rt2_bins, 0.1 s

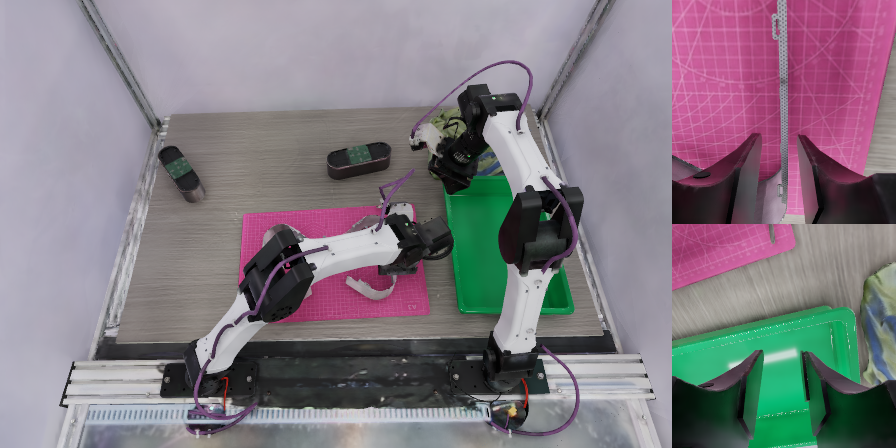R 408 -236 142, 8 35 -93, 96 -28 -2, 34. L 247 -98 38, 47 6 -88, 5 -100 -4, 29. Camera -164 7 962, 49 2 -87, 0 -100 -3

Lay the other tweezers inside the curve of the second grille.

0 128 128 128 128 128 128 154 128 129 139 127 127 129 170
